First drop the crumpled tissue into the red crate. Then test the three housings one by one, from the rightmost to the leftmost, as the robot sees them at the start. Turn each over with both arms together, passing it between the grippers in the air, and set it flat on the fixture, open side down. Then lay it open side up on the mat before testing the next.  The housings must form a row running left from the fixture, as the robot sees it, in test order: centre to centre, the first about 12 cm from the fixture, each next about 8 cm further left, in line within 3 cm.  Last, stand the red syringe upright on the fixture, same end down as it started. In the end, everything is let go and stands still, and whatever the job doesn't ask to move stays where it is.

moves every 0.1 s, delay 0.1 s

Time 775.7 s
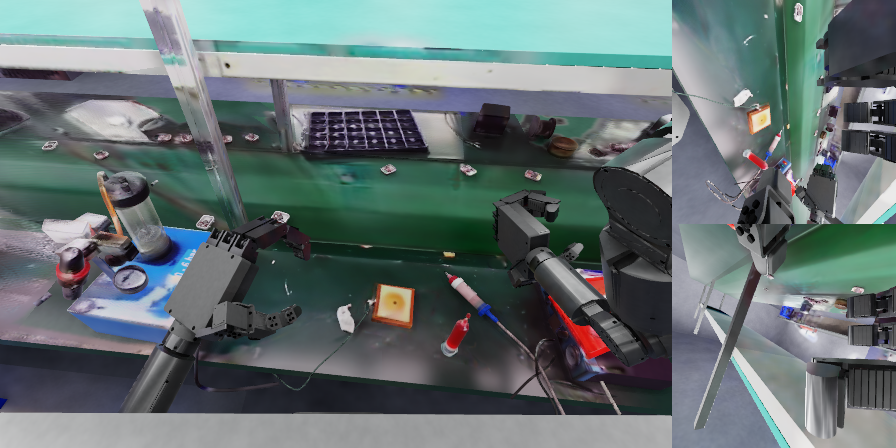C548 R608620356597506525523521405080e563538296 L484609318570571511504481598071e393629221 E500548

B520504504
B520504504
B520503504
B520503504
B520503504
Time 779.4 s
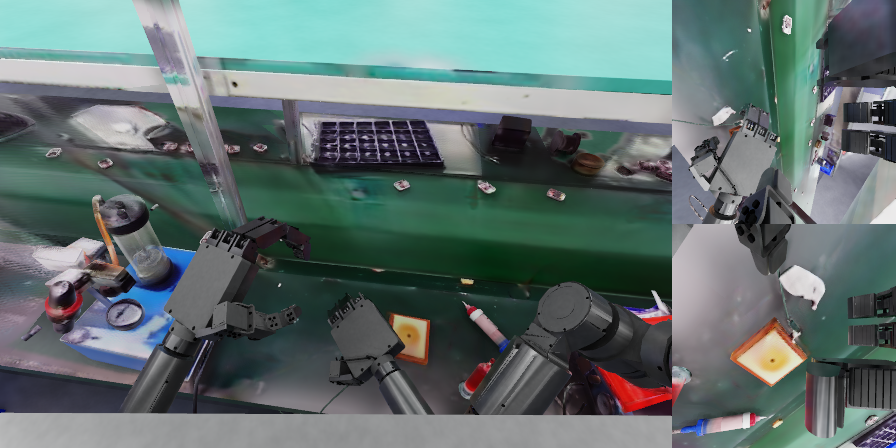C549 R514669312523597509501509400080e580599293 L482607312570571511503481598071e392628215 E500548

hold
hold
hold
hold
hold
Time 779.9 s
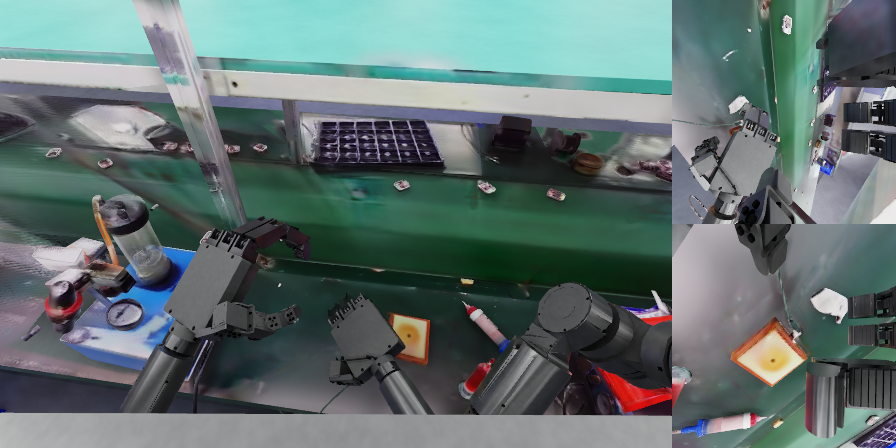C549 R514669312523597509501509400080e580599293 L482607312570571511503481598071e392628215 E500548

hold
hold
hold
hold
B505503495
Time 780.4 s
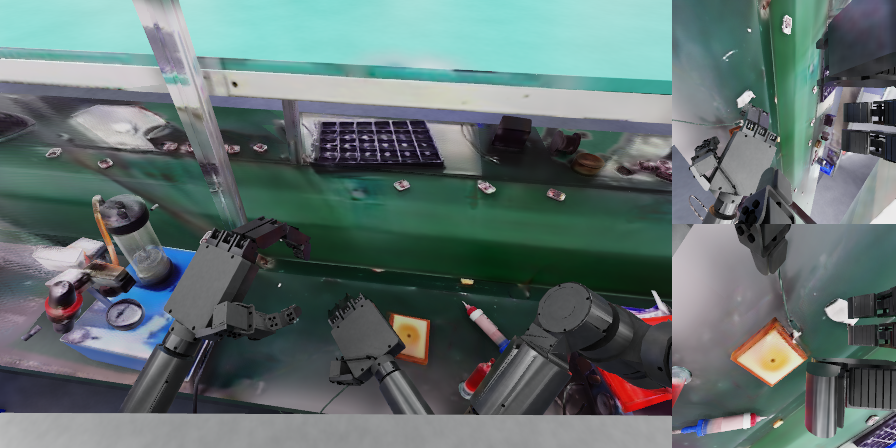C549 R514669312523597509501509400080e580599293 L482607313570571511503481598071e392628215 E500548

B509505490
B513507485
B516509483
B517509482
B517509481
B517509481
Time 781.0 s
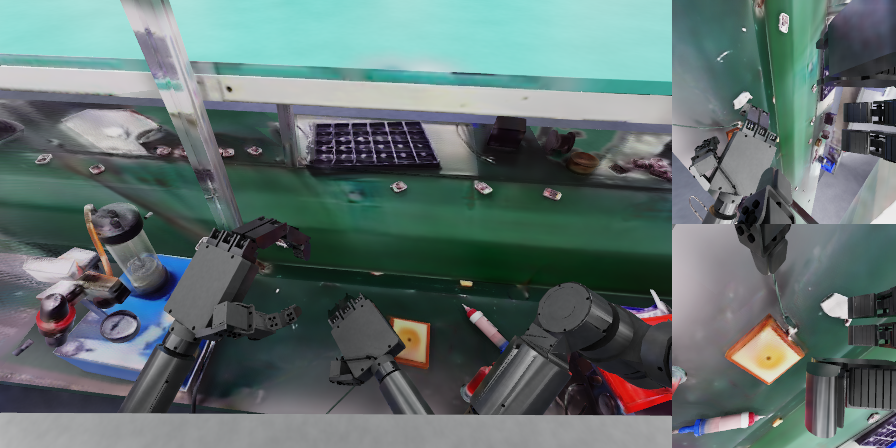C549 R513671315523597509500509400080e579601295 L481609316570571511504481598071e391629219 E500548

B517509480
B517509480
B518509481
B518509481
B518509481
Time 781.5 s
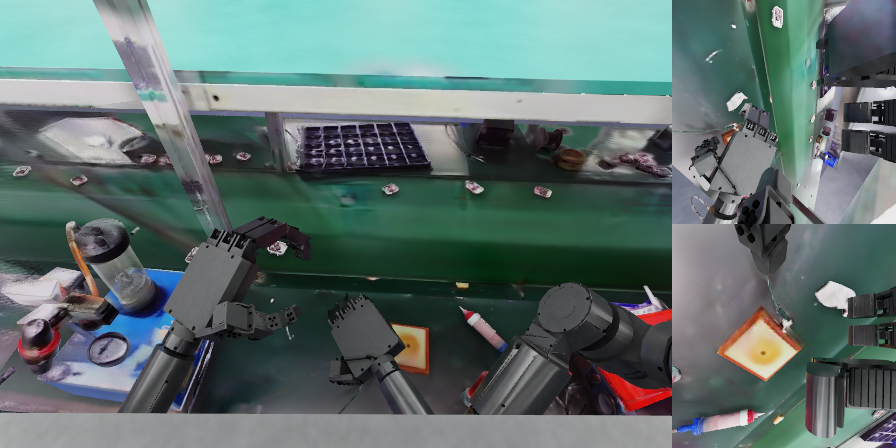C549 R513669314523597509500509400080e579599294 L481607315570571511504481598071e391627218 E500548

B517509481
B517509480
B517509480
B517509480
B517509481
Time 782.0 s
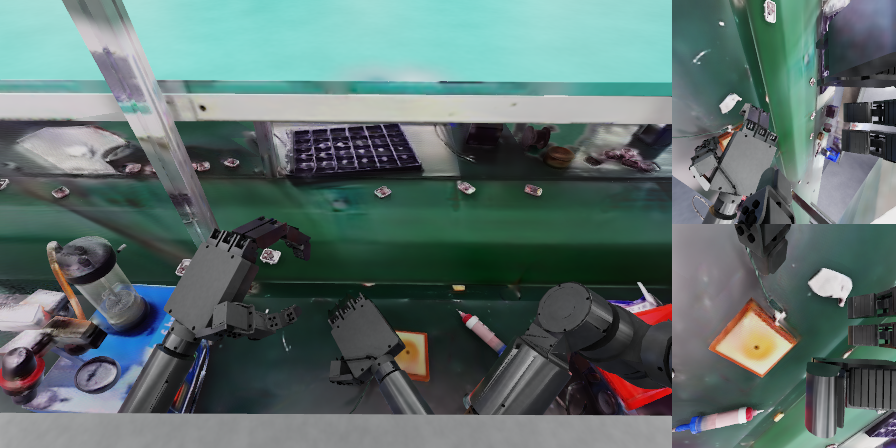C548 R515669312523597509498509400080e581599291 L483608313570571509506481598071e391628218 E500548

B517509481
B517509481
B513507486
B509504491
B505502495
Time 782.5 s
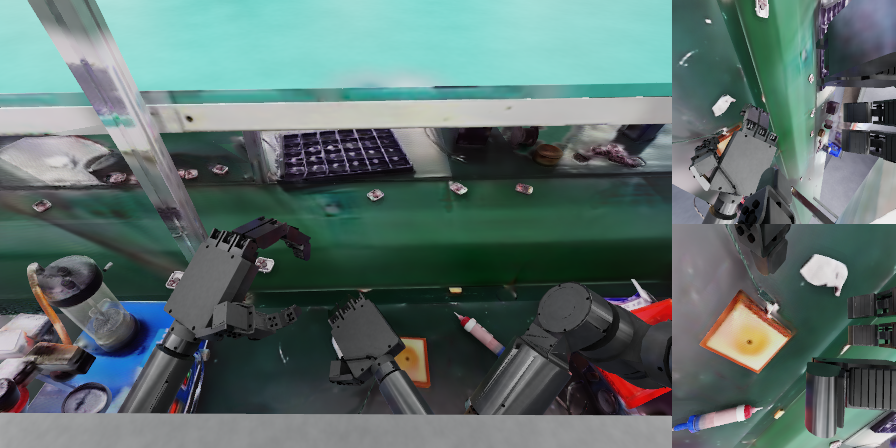C548 R515670312523597509500509400080e581600293 L483609313570571511504481598071e393629216 E500548

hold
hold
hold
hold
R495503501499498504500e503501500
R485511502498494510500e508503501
